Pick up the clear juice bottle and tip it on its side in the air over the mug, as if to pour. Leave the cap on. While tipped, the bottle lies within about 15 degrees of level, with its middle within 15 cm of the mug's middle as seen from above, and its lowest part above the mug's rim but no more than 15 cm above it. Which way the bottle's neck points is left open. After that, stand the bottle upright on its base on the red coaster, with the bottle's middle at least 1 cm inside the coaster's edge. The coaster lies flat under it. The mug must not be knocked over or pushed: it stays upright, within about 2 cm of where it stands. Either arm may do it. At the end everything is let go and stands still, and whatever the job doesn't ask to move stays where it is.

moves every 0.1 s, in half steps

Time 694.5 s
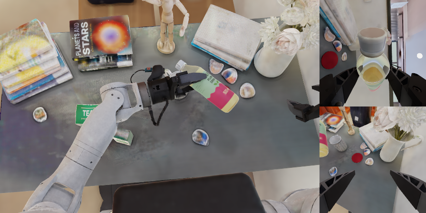C575 R603667303471581552587500549090e624587197 L535668317596503529503400498062e437658227

L506500501e503500504
L504496500
L502498498
L502496498
L502496498
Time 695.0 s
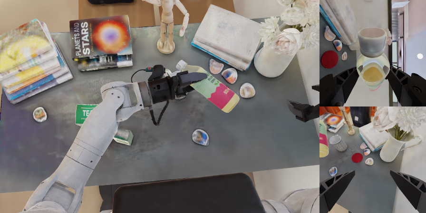C575 R603667303471581552587500549090e624587197 L535668317596503528503400498062e437658227

hold
L510500499504502502490e501500504
L529506495511506511490e502498518
L553514492517512522490e503494539
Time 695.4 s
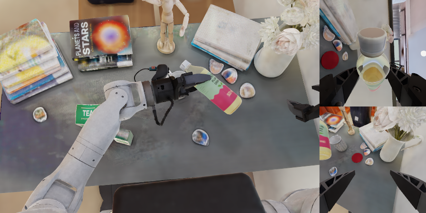C575 R603667303471581552587500549090e624587197 L540669316596507525510401493062e438657231

L572520489528518532490e503490559
L580526488539520541490e503482573
L578532491548522548490e504476583
L569532496556524549490e505468589
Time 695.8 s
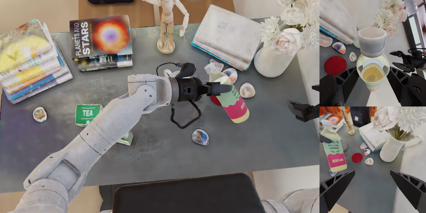C575 R603667303471581552587500549090e624587197 L555677313593532517536415462062e438654245

L555532509564524550490e507458592
L538534519568522551490e505452589
L525526529569522547490e504446583
L514518534568520541490e505444575
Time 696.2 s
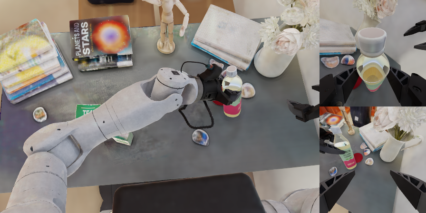C575 R603667303471581552587500549090e624587197 L563684317581553524550460423062e439644261

L505510539562518534490e504446563
L500504534553516529490e504452551
L496498532542512521490e502462536
L497496522525506511490e501476522
